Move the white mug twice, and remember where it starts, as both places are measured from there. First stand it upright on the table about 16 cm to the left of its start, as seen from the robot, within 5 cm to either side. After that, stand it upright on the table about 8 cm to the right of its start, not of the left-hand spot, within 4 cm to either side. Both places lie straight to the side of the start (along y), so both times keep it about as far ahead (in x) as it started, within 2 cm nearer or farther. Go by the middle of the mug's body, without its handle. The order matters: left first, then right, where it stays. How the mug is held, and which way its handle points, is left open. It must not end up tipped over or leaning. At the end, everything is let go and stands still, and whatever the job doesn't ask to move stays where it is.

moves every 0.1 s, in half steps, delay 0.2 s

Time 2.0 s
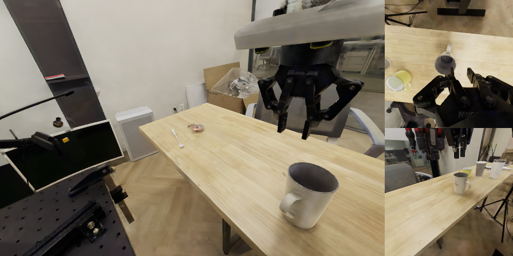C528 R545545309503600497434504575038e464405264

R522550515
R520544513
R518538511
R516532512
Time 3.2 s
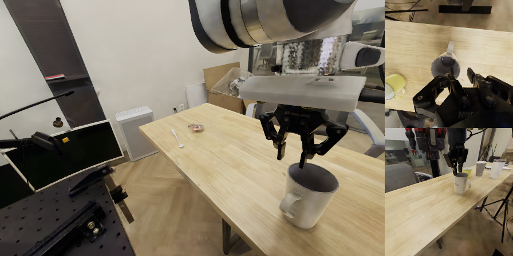C528 R548560310504600494433507574038e475412274

R510500510
R510500510
R508500510
R506500508
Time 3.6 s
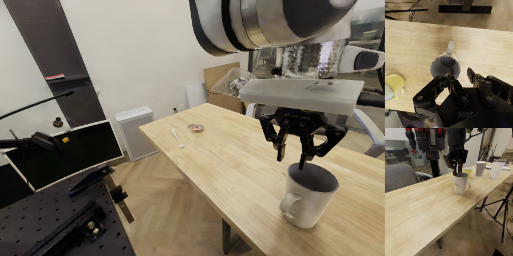C528 R548561310504600494433507574038e476412274

R504500504
hold
hold
hold
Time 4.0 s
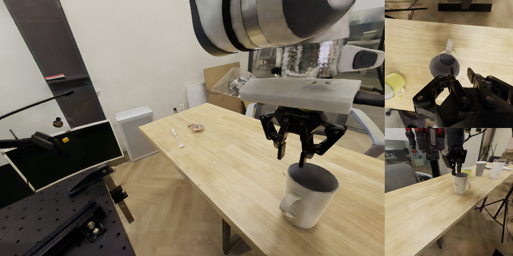C528 R549561311505600495434507575038e476412274

hold
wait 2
R502530500
R506560500
R508582500
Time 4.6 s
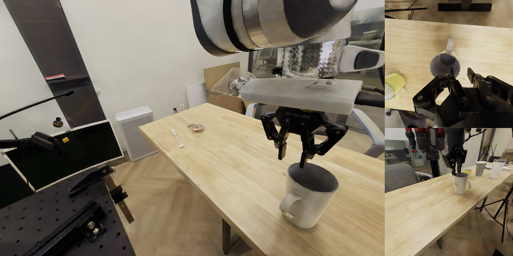C528 R549561311505600495434507575038e477414275

R508576500
R508552502498502502461
R508524504498502500461
R508504506500502500465
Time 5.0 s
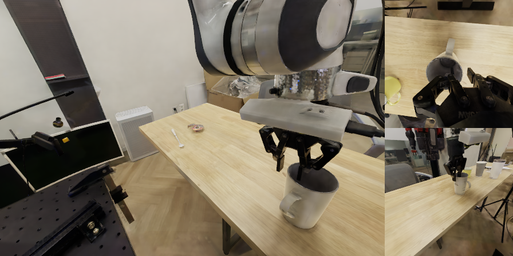C528 R550570311505600495434507575037e481417278

R504494504500500500475
R500494502500500500484
R498494500500500500493
R496476500500500500494
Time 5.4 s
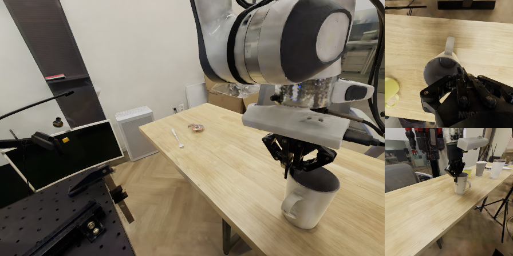C528 R551573311505600494434507575006e483419280

R492456498500500500494
R488432504
R482410509
R480418505
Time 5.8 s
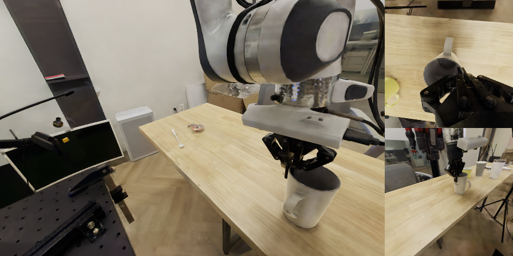C528 R551572311505600494434507575006e483419279

R480436499
R482458489
R484474484
R486482484
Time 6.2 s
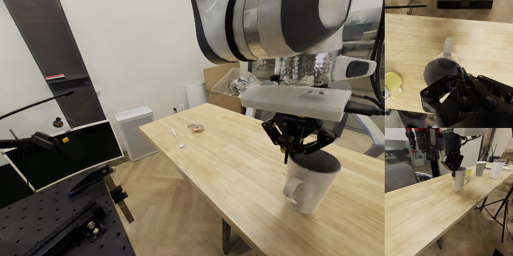C528 R550564314505600495434507575006e478415277

R490482488
R492484494
R496488498
R500494500
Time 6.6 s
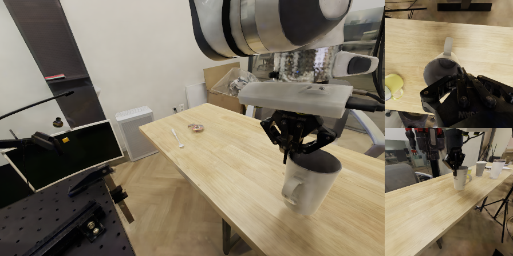C528 R549562312504600494435507575006e477413276

hold
R504502500
R504504500
R504504500
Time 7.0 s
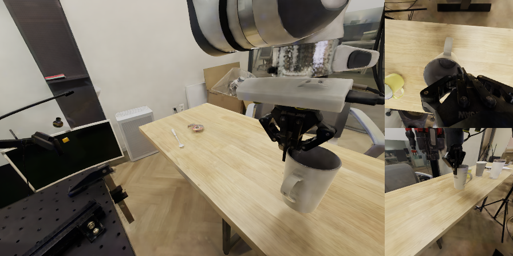C528 R548561312505600495435507575006e475412275

R504504500
R504504500
R504504500
R502504500
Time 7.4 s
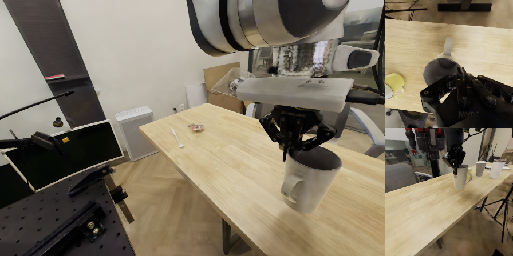C528 R548561312505600494434507575006e475412275

R502504500
R485502522
R467500543
R448500564
R436498576
R434498576
R434498572
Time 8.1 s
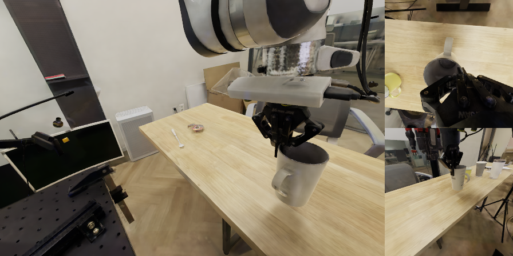C528 R544561318505600494435508575006e474412277

R434498570
R438498566
R438510566
R444518560
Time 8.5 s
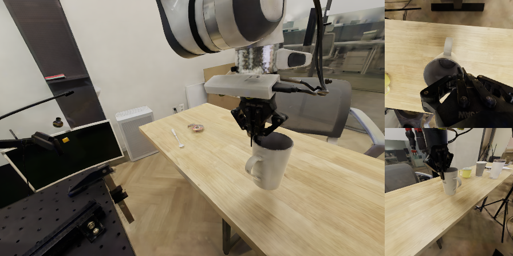C528 R535561329505600494434508575006e471412280

R449526553
R465526541
R483534528
R497538522
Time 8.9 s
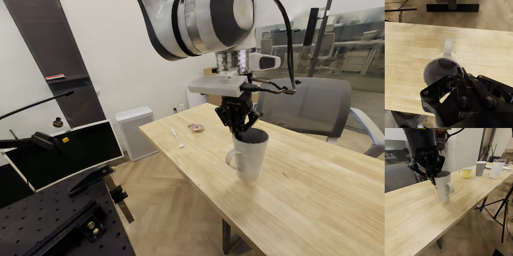C528 R526563337505600494434508575006e469413283

R505540518
R505538518
R505534518
R505530518
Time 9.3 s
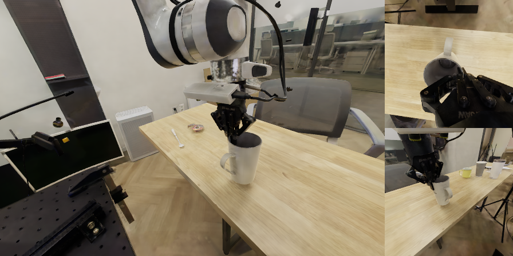C528 R524567338504600493435508575006e469415286

R505528520
R503526520
R503524520
R503518518
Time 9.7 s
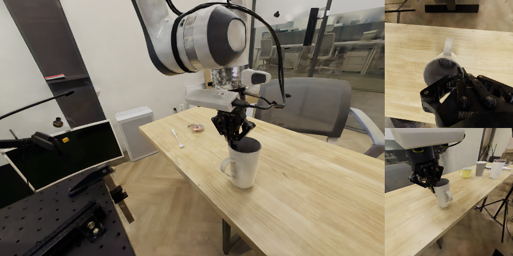C528 R524571339504600492435508575006e471417289

R503514518
R502510516
R500508516
R500506516
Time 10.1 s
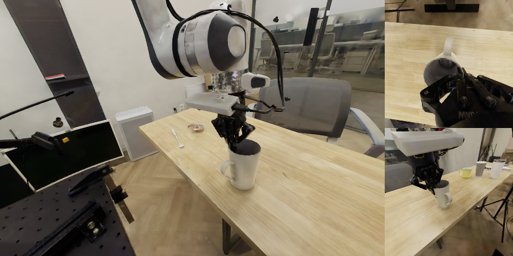C528 R524573339504600492435508575006e472418290

R500506516
R500506514
R500506508
R502506504
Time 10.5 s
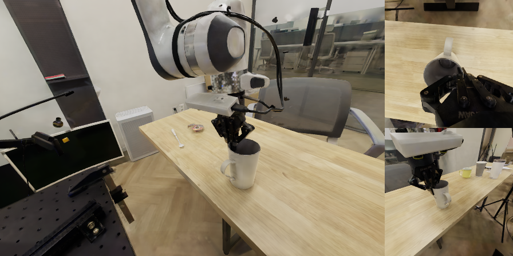C528 R524573340505600493434508575006e472418290

R500506502
R500506500
R500506500
R500504500
R500504500
R500504500
R500504500
R500504500
R500504498
R500504500500500500531
R500504500500500500531
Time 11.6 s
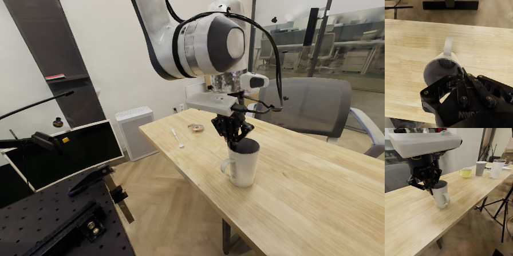C528 R524573341505600494434508575006e472419291

R500504498500500500529
R498500498500500502520
R498494498500500502511
R500490498
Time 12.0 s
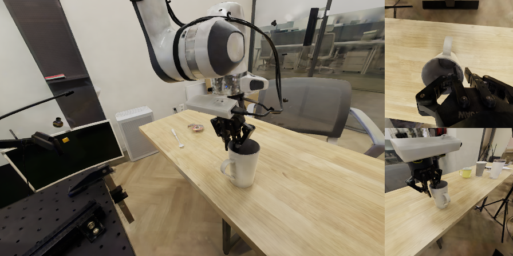C528 R524574341505600494434508575030e473420291

R498490498
R496490496
R494490496
R496490496
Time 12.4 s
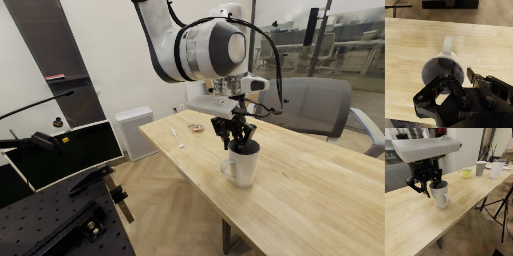C528 R525574341505600495435507575037e473420291

R496492494
R496494494
R494496492
R494498494
R496498494
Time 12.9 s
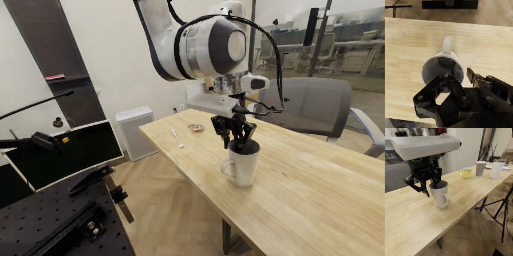C528 R525574342505600495435507575037e473419291

R496500496
hold
hold
hold
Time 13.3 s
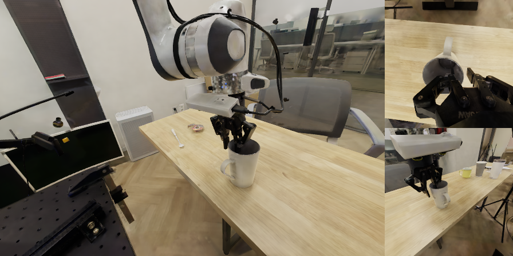C528 R524573341504600494434507575037e473419291

hold
hold
R502500502500500498463
R502500502500500498463
R502498502500500498466
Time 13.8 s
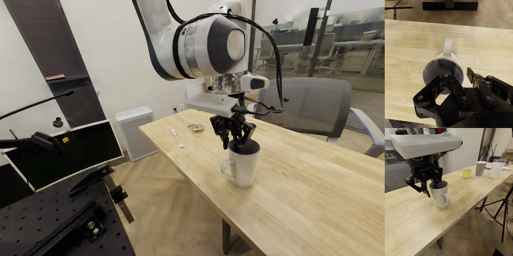C528 R524573341504600494434507575033e473419290

R502498502500500498476
R502498502500500498486
R500498500500500498494
R502482500500500498494
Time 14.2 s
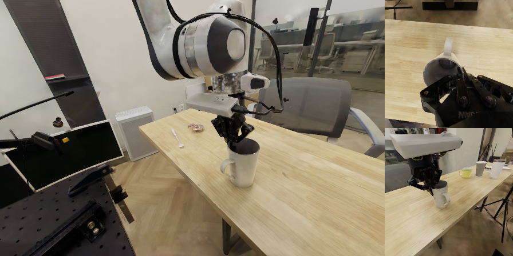C528 R524573341504600494434507575006e472419290

R502464500500500498494
R508440494
R514418488
R512428486
R508448486
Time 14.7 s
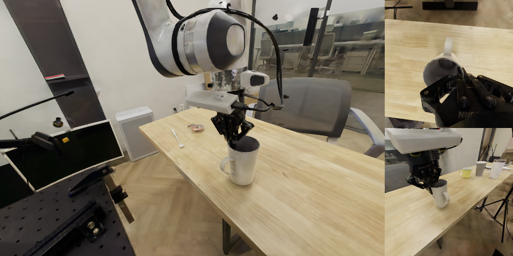C528 R524570341504600495434507575006e471417289

R504470488
R502486490
R504492492
R506492494
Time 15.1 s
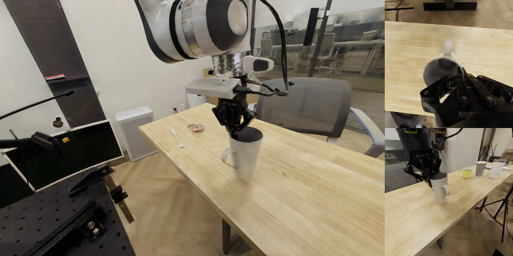C528 R525564340505600495435507576006e469414285

R508490496
R506492498
R504492500
R502496500
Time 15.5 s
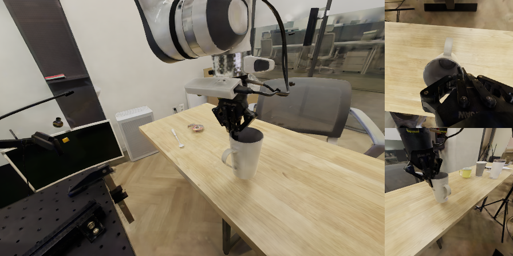C528 R525563339505600495435507575006e469413284

hold
hold
hold
hold
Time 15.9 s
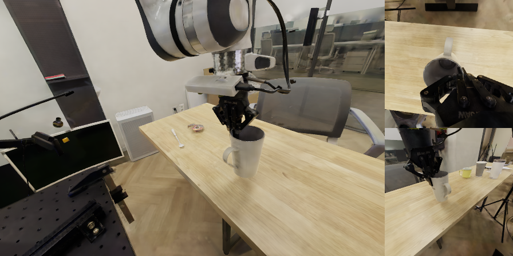C528 R525562339505600494434507575006e468413284

R519500479
R541498457
R541498455
R548498443
R552498436
R556496432
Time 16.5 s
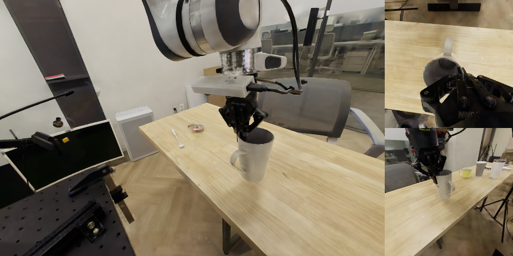C528 R530562334505600494434508575006e470413283

R545496447
R545496447
R547498447
R554500438
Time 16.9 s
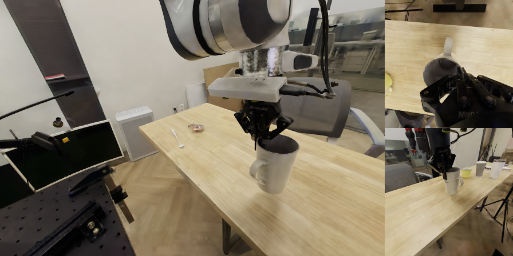C528 R538562324505600493434509575006e472413280

R545500451
R549500451
R553500452506502500494
R562500446506502500494
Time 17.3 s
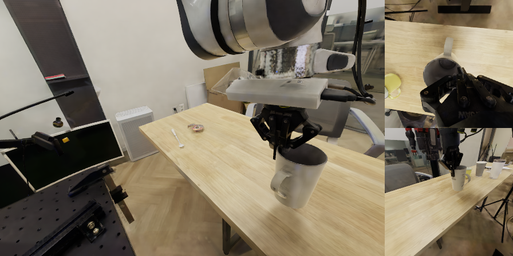C528 R545562314505600492434509574006e475413277

R555500460506502500494
R559508458506502500494
R561516456
R561522456
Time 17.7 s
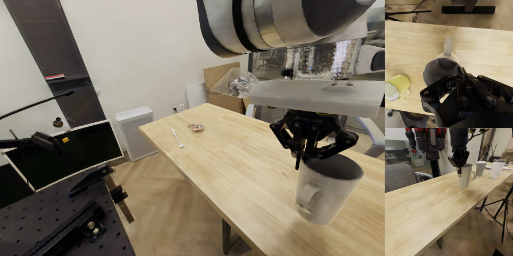C528 R552561305504600492434509575006e477413274

R559526460
R547540477
R536550493
R526554505
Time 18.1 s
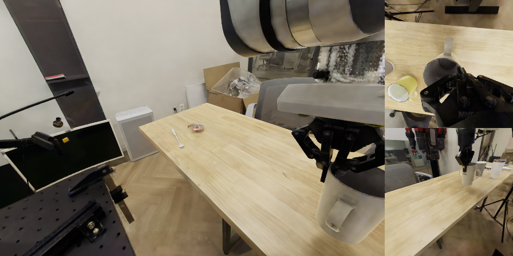C528 R559562296504600493434508575006e480414272

R524554511
R524548513506502498494
R524544513506502496494
R524540511506502496494
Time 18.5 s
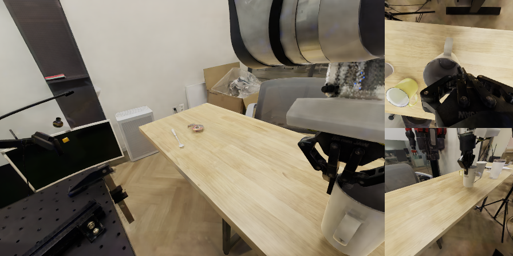C528 R560566295503600492434508575006e484416273

R522538511506502496494
R522536509506502498494
R520532511506502498494
R520526511506502498494
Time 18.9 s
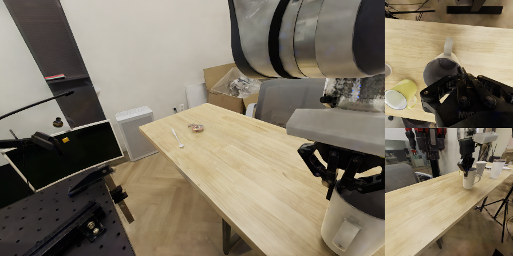C528 R561570294503600491434509574006e486419274

R518522513506502498494
R518520513508502498494
R516518514508502498494
R516518514508502496494
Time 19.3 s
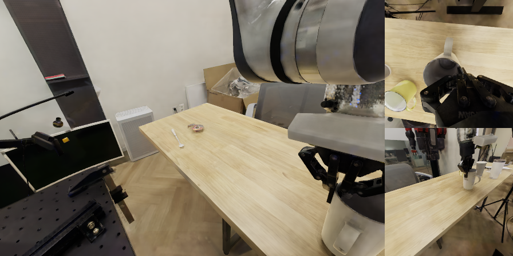C528 R561571294503600491434509574006e487420275

R514518510504502498494
R510514508
R506508506
R504502504
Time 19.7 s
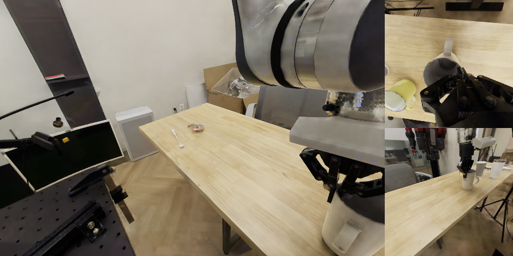C528 R563573295504600494434507575006e488421275

hold
hold
R496500498
R496500498
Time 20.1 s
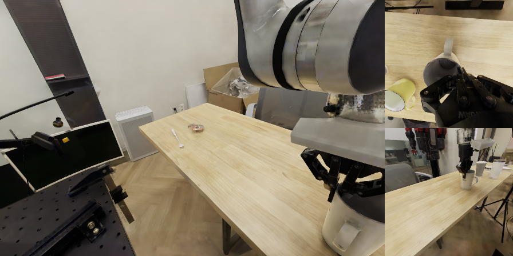C528 R564573296504600494434507575006e489422275

R496500498
R496500498
R496500498
R496500498
R496500498
R496500498500500500531
R496500498500500500531
R496500498500500500529
R496500498500500500520
R496480498500500500511
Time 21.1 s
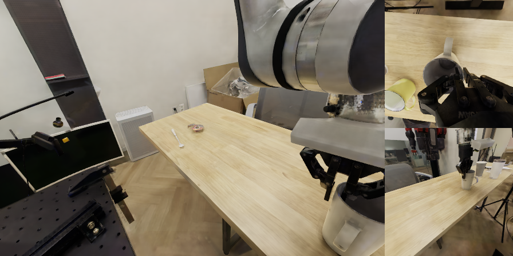C528 R564573296504600494434507575021e489422275

R494462500
R492428500
R488398498
R480376491498500502540
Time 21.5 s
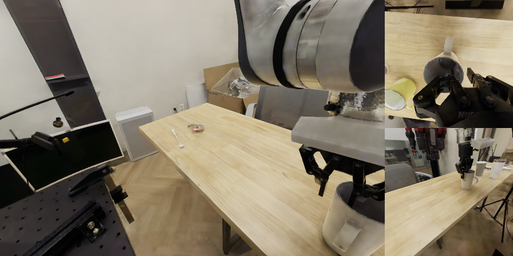C528 R564572296505600495435507575037e488420274

R474364485498500502540
R467378475496500502540
R465394469496498502538
R467432473496500502530
